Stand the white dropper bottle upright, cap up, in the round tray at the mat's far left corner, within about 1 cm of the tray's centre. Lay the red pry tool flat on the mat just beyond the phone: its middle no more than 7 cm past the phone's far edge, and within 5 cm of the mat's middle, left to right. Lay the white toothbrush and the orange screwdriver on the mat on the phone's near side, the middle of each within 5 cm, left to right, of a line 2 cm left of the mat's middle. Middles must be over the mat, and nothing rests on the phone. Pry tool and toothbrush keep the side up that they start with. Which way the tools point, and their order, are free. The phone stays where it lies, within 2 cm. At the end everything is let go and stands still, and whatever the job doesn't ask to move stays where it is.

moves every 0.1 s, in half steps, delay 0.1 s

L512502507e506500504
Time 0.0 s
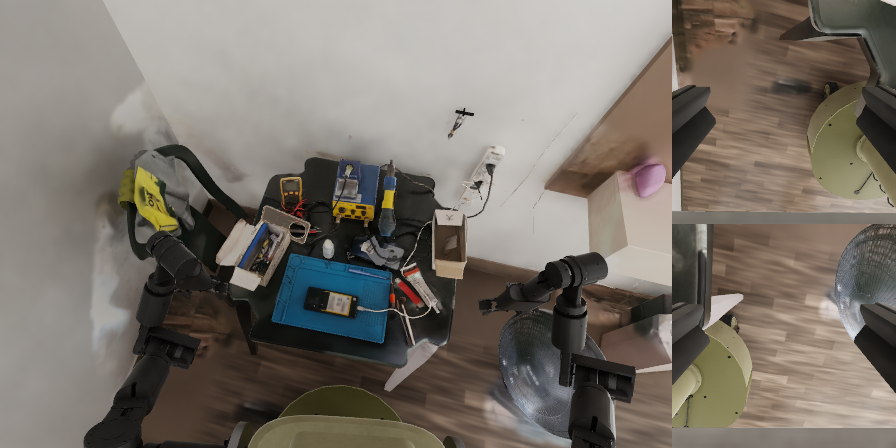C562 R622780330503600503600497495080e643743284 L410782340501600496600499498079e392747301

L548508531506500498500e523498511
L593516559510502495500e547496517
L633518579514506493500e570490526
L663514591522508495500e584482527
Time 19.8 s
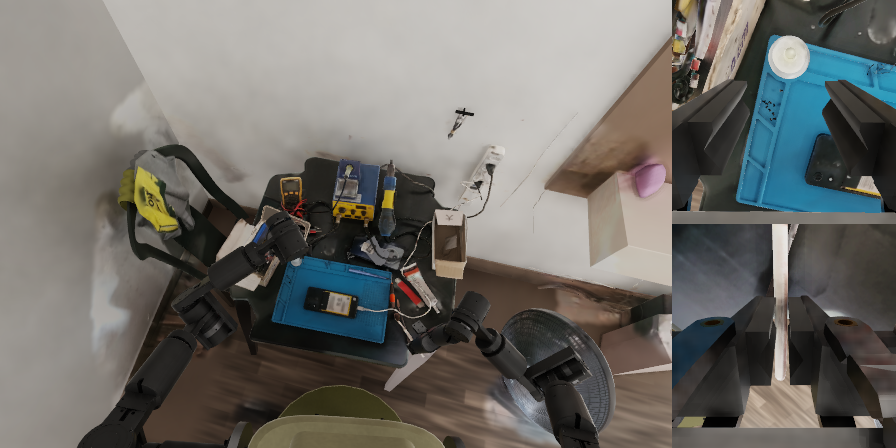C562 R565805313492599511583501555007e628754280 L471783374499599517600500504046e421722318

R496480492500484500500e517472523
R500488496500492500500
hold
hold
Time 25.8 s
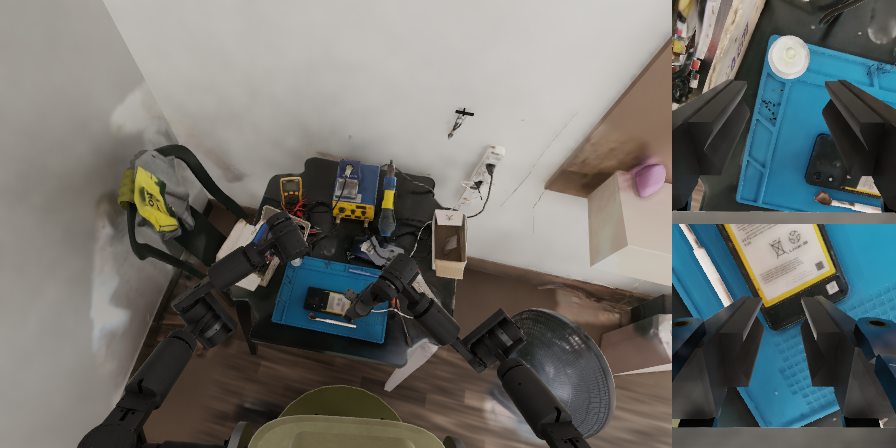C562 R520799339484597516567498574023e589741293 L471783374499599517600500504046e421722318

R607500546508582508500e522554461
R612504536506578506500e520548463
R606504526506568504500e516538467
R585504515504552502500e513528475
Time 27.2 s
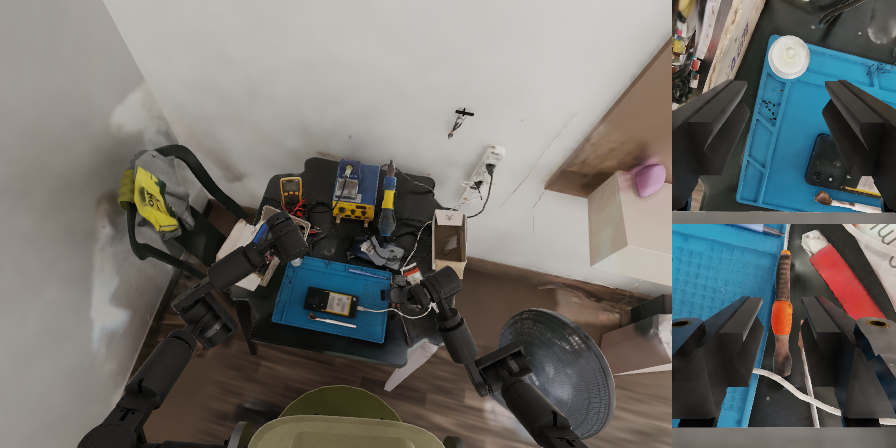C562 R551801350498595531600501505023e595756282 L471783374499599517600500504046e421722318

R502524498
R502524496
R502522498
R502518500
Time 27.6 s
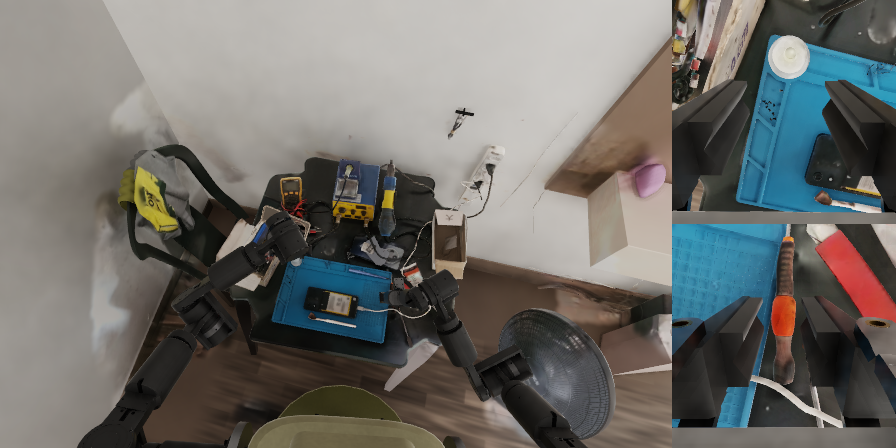C562 R551806350498595531600501505023e596757280 L471783374499599517600500504046e421722318

R502512500
R502508500
R500504500500500500495
R500502500500500500495
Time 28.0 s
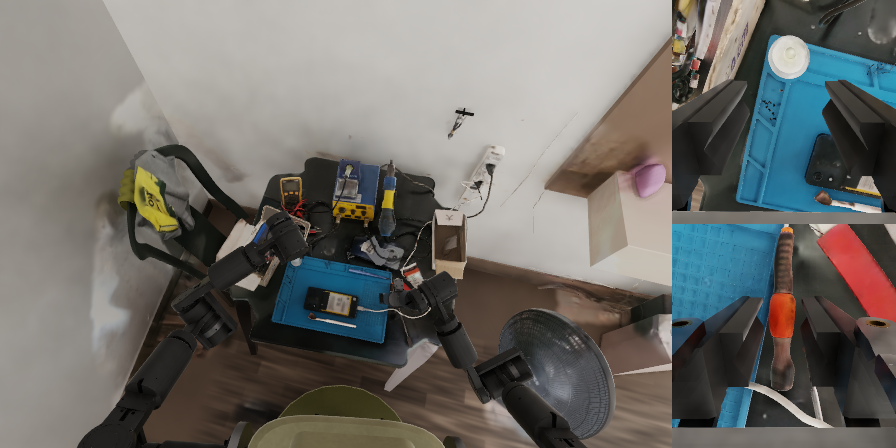C562 R551808350498595531600501505023e596758279 L471783374499599517600500504046e421722318

R502500500500500500495
R502500500500500500494
R500500500500500500495
R500500500500500500494
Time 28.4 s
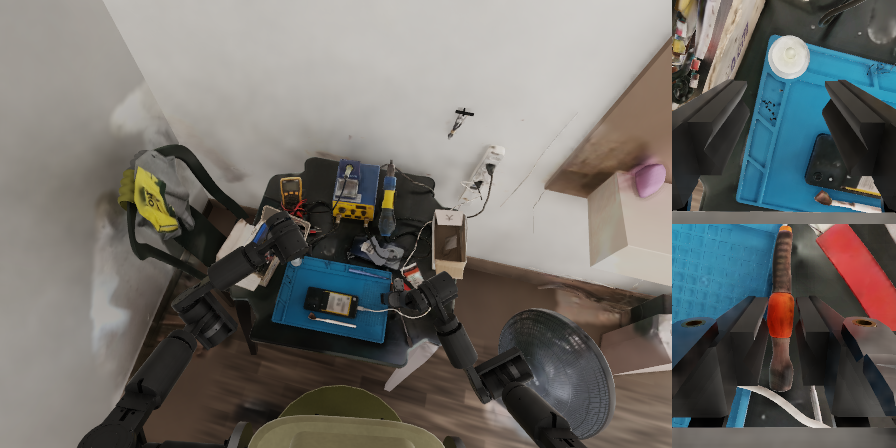C562 R551809350498595531600501504016e596758279 L471783374499599517600500504046e421722318

R500500500500500500494
R500500500500500500495
R500500500500500500495
R498490504500494500507
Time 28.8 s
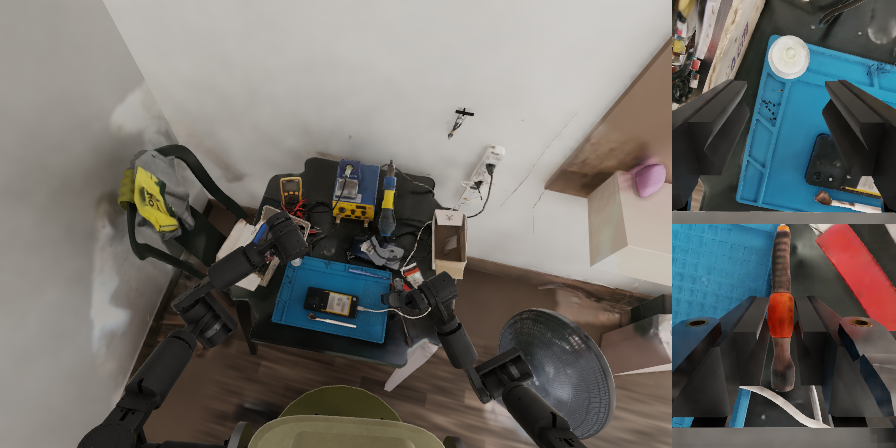C562 R551809350498595531600501504015e597758279 L471783374499599517600500504046e421722318

R496480508500486500500
R497482512500476500500
R499488516500470500500
R501486516500470502500
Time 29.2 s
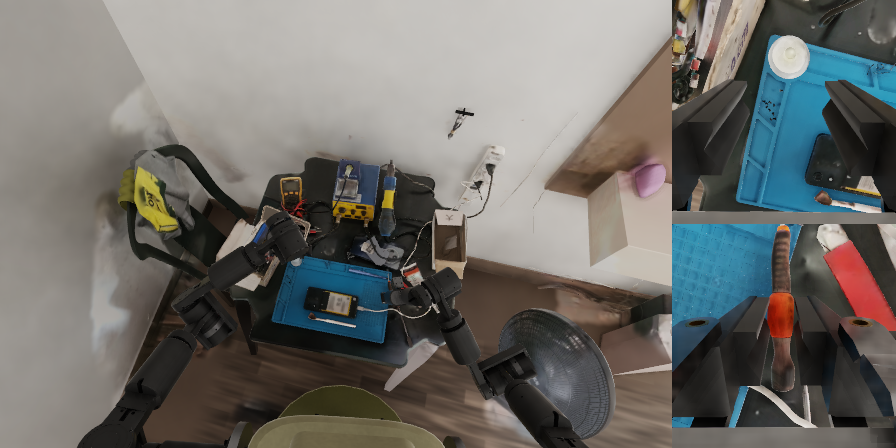C562 R550806351494595530598500519015e599757281 L471783374499599517600500504046e421722318

R499480514500470502500
R501478510500474500500
R500478508500478500500
R500486506502488500500
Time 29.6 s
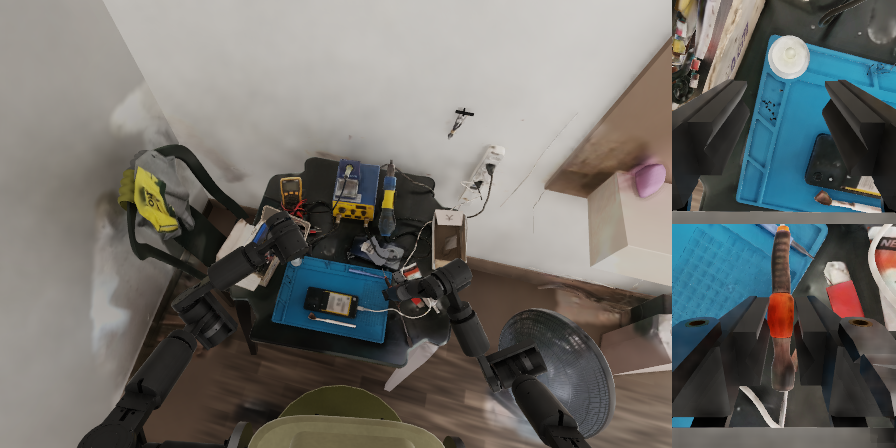C562 R550802354487595528592501539015e603754285 L471783374499599517600500504046e421722318

R500496502
hold
hold
hold
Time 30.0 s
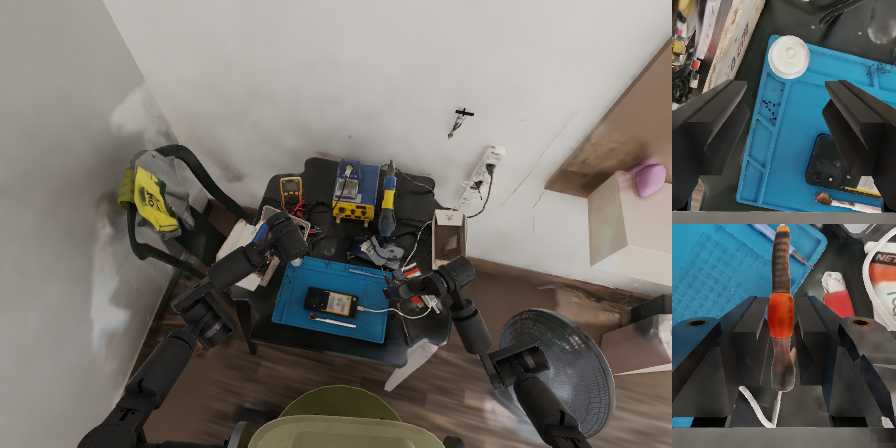C562 R550801354486595528591501542015e603753286 L471783374499599517600500504046e421722318

R480502495498492500500e492496504
R425504480496470502500e473486512
R362502460496446504500e451476517
R322502438498428504500e433466520
R311500420500420502500e425458520
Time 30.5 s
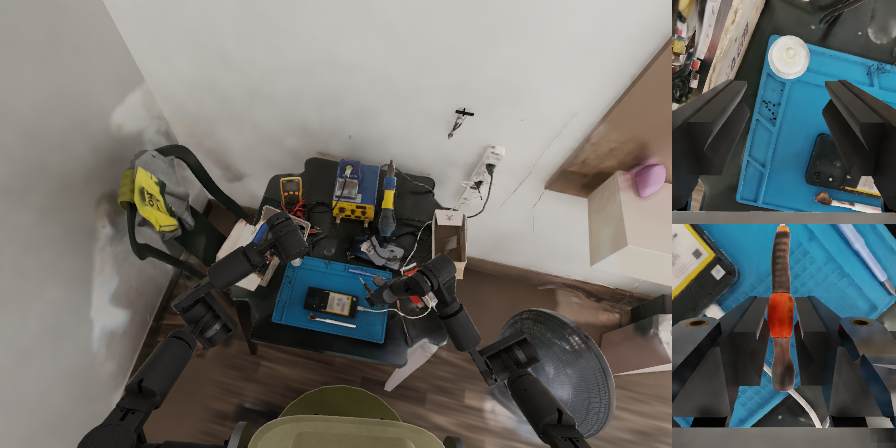C562 R530802348478595521575503567015e597749288 L471783374499599517600500504046e421722318

R325498412502422502500e425452518
R355500414504430500500e433454512
R396502430504446500500e446462507
R442500459502470500500e468478502
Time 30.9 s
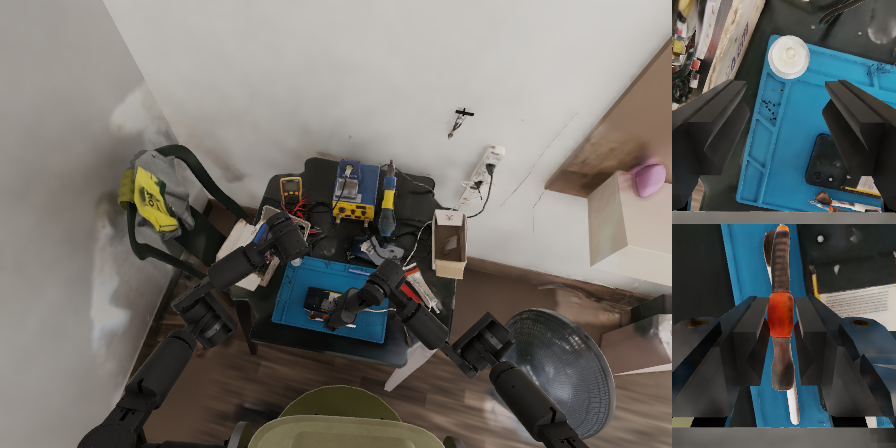C562 R497802330469595507529502596015e583741291 L471783374499599517600500504046e421722318

R477500485502490500500e486490501
R496498498
R500500500
hold
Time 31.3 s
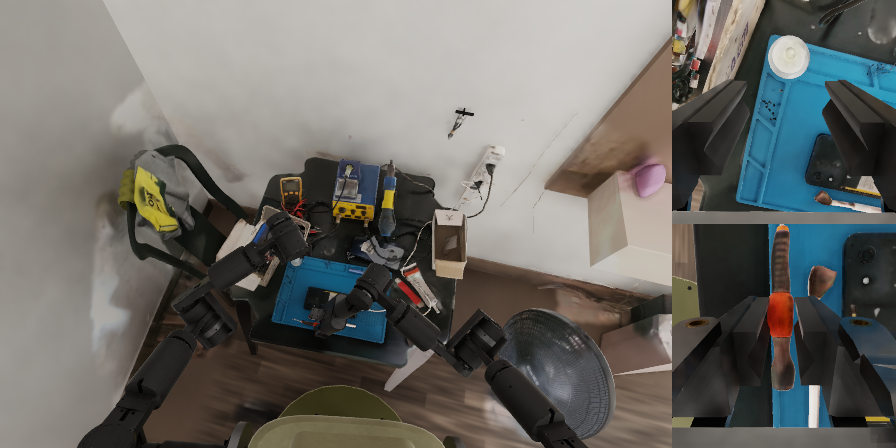C562 R492803326469595506520500598015e579738292 L471783374499599517600500504046e421722318

hold
R502508504500502500500
R504518508500506500500
R502514506
R502514502
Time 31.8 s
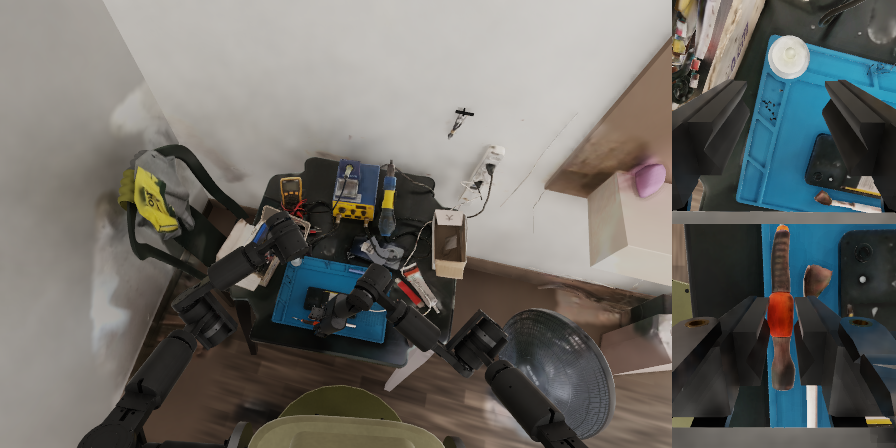C562 R492804327469595507522500598015e580739291 L471783374499599517600500504046e421722318

R500516500
R500514500e506494506
R500508500e509492510
R502502502500500500514
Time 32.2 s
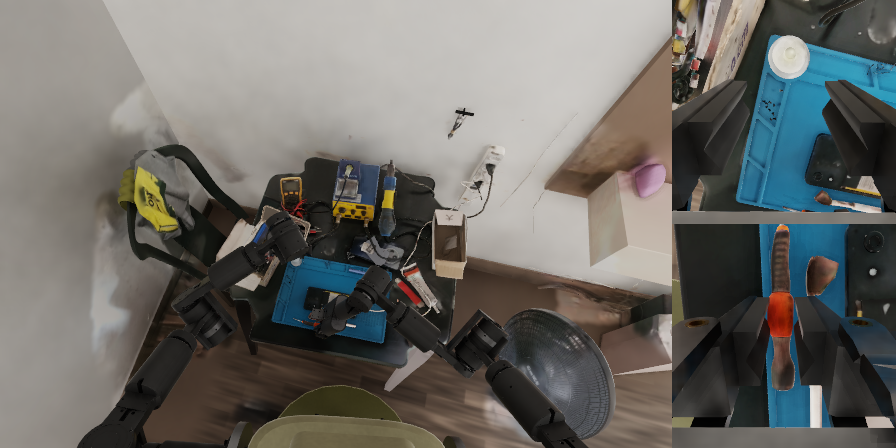C562 R492807327469595507522500598015e580739291 L471783374499599517600500504046e421722318

R500500502500502500509
R500502500500502500506
hold
hold
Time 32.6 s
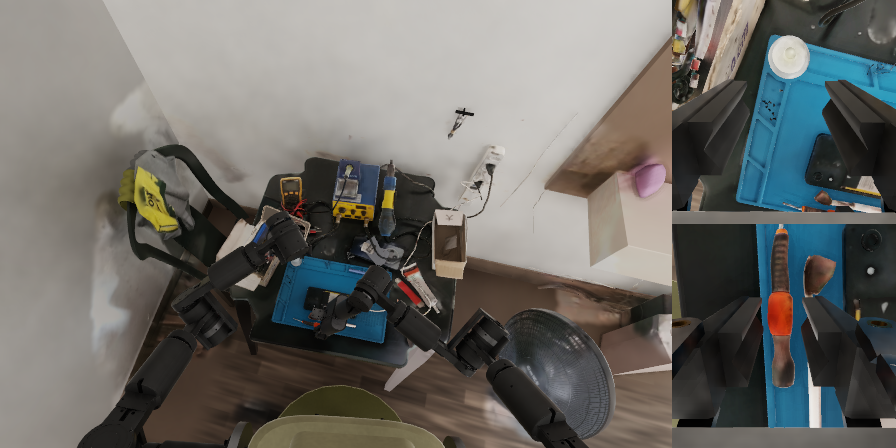C562 R492807327469595507523501597024e581739292 L471783374499599517600500504046e421722318

hold
R500488500
R500478500
R500474500
R500474500
R500474500500500500507
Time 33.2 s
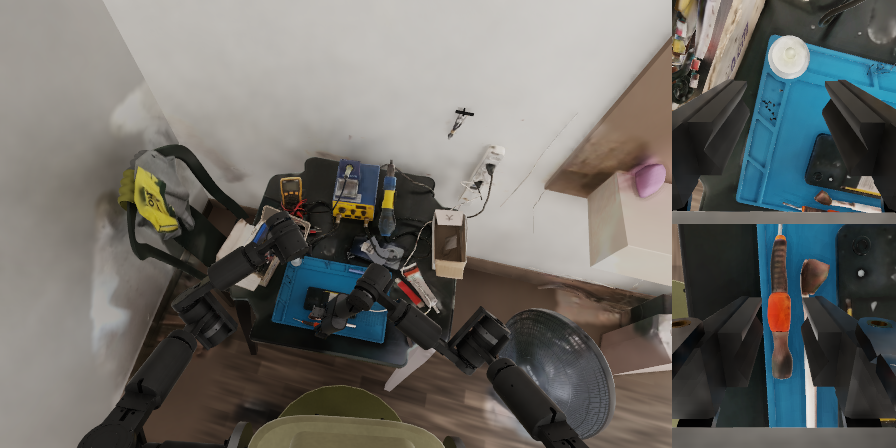C562 R492804328469595507523500597024e581737293 L471783374499599517600500504046e421722318

R500472500500500500507
R500484500500500500506e505484512
R500496500e505488510
hold
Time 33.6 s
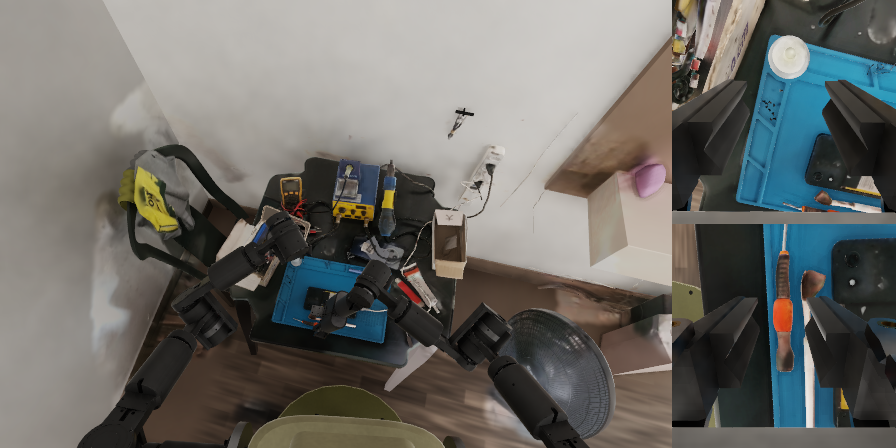C562 R492799327469595507523501597029e581735295 L471783374499599517600500504046e421722318

hold
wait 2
R513500509498504500500e510504501
R550502535496518502500e536516504
R600502567496534504500e572530504
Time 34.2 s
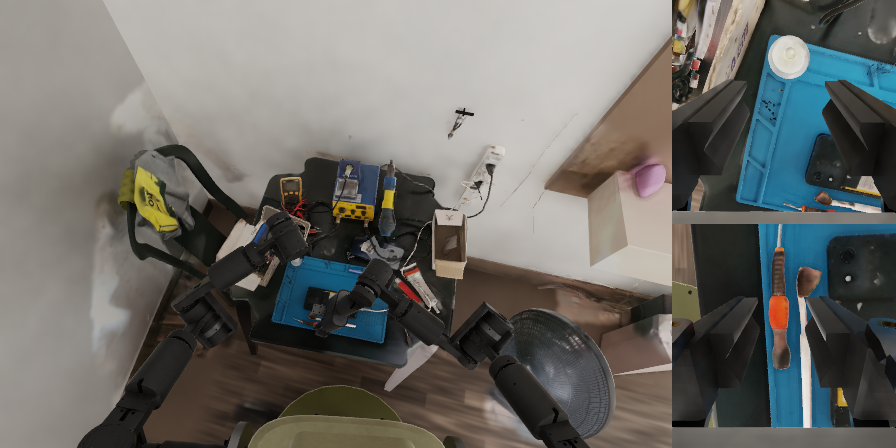C562 R494799329469595507526501597029e584735295 L471783374499599517600500504046e421722318

R651506588496546502500e602538500
R686504596498552502500e618538493
R703500591500554500500e621534485
R700498575504550496500e611524480
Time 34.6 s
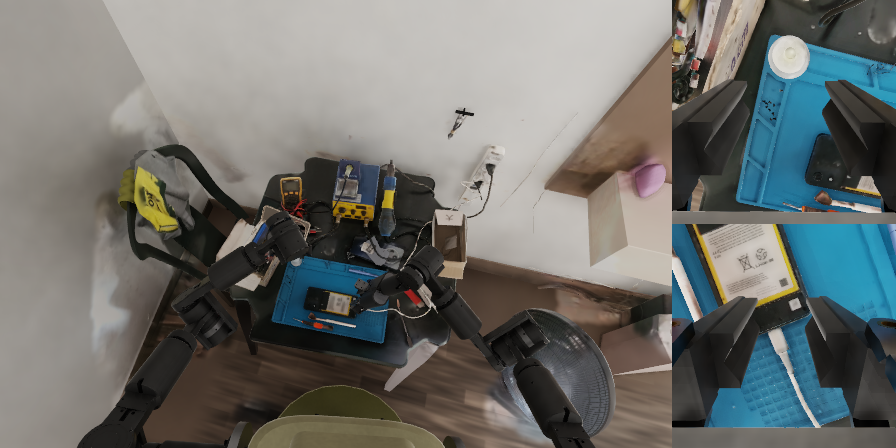C562 R527799348470594516557504582029e604742295 L471783374499599517600500504046e421722318

R669494555506540494500e589516479
R608496530504524496500e555508485
R541500510500508500500e522502495
R508500500
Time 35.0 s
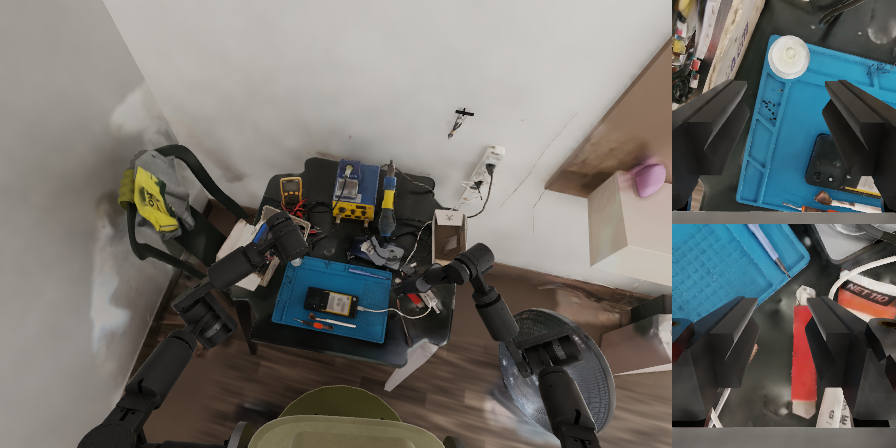C562 R556798358478594525576500565029e620745291 L471783374499599517600500504046e421722318

hold
hold
hold
R500510498
R500520498
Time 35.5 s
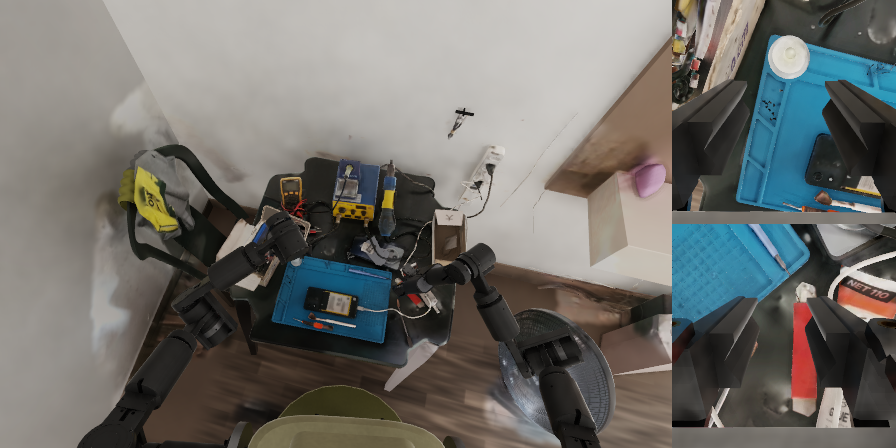C562 R556798357478594524576501565029e620746291 L471783374499599517600500504046e421722318

R500526498
R500526496
R502524498
R502524500
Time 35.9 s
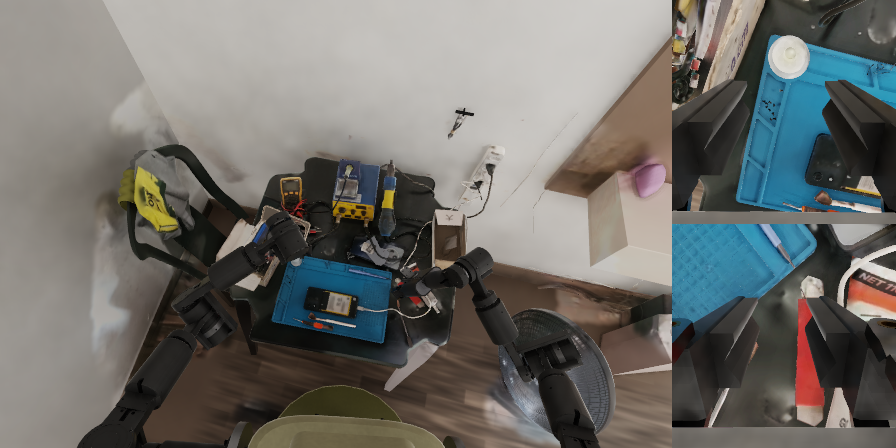C562 R556803357477594524576501565029e621748289 L471783374499599517600500504046e421722318

R502524500
R500524498
R508514506
R517504515
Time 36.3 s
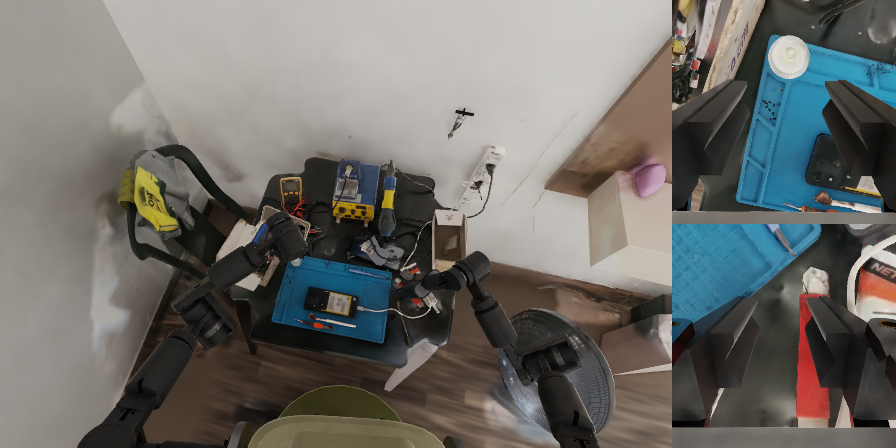C562 R556808357477594524576501565029e621749288 L471783374499599517600500504046e421722318

R519500517
R519500517
R511508509
R502514502
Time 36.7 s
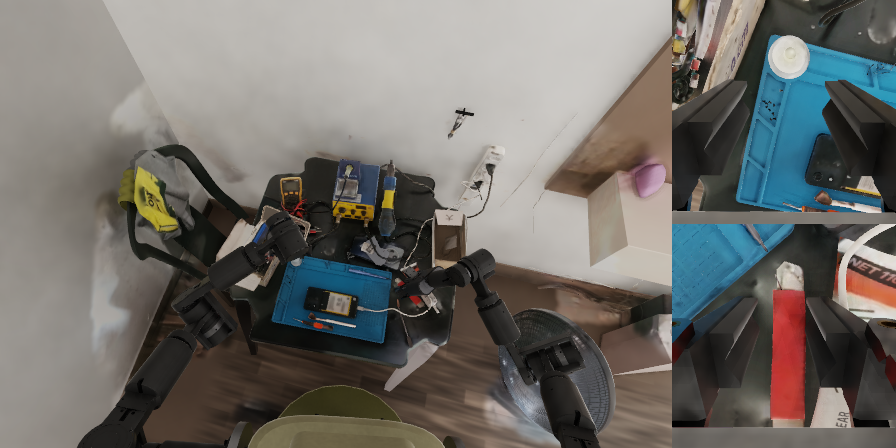C562 R560809360478594524576501566029e622749288 L471783374499599517600500504046e421722318

R498512500
R498508500
R500504500500500498495
R500502500500500498495
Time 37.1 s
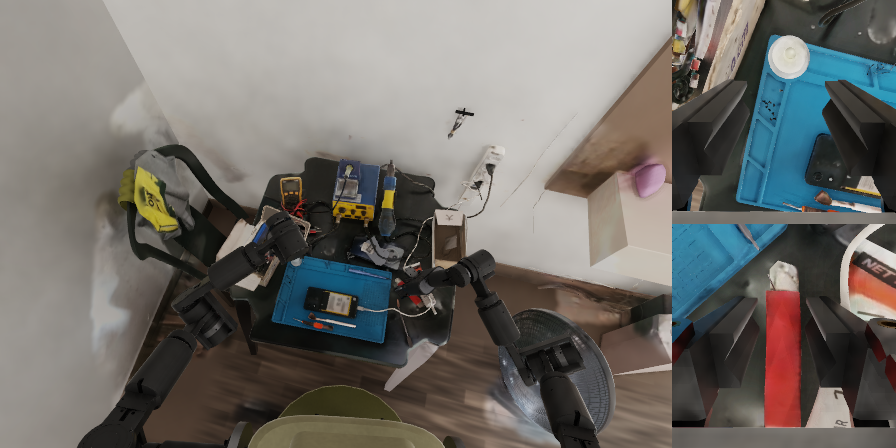C562 R560810360478594524576501565029e622749287 L471783374499599517600500504046e421722318

R500500500502500500495
R500500500500500500495
R500500500500500500495
R500500500500500500495
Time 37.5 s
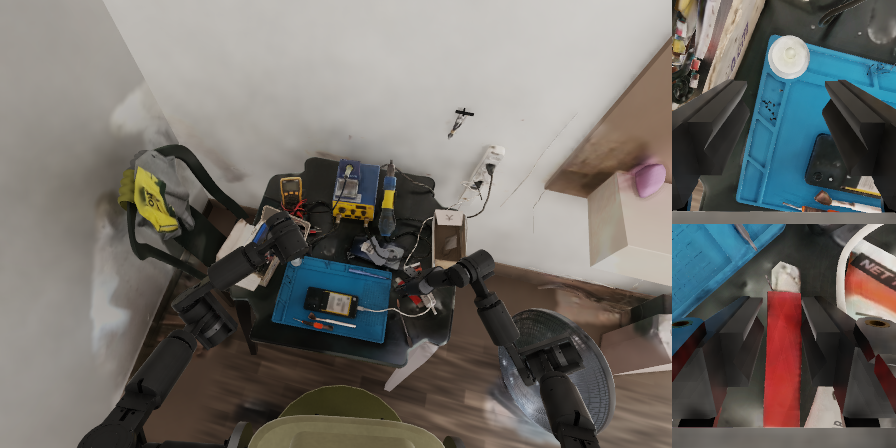C562 R561810361478594525576500565022e622749288 L471783374499599517600500504046e421722318

R500502498500500500495
R500500500500500500495
hold
R494490494500504500508
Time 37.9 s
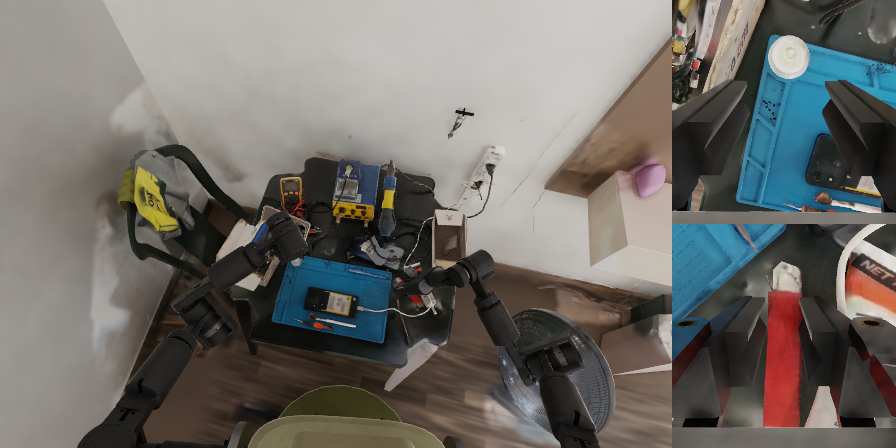C562 R560810361478594525576500565021e622749287 L471783374499599517600500504046e421722318

R489482491500506500500
R487486491500506500500
R490492493500506500500
R492494494500504500500
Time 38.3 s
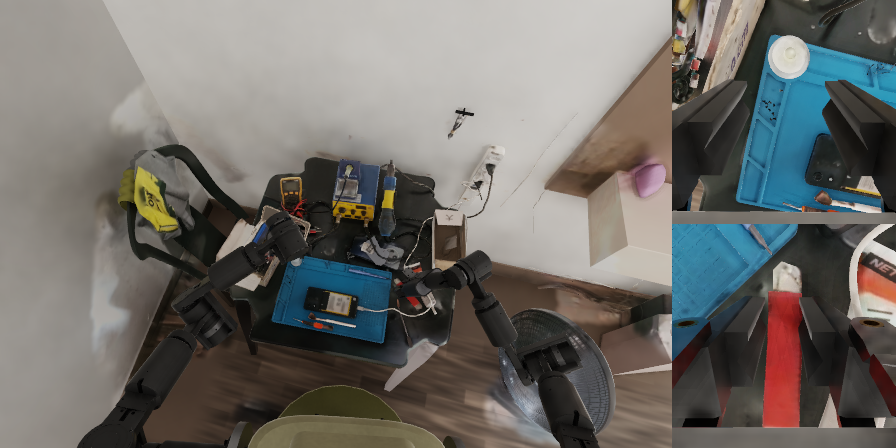C562 R558808359479594525579501562020e621749288 L471783374499599517600500504046e421722318

R492494494500504500500
R488488497500496500500
R486482499500488500500
R490478503500486500500
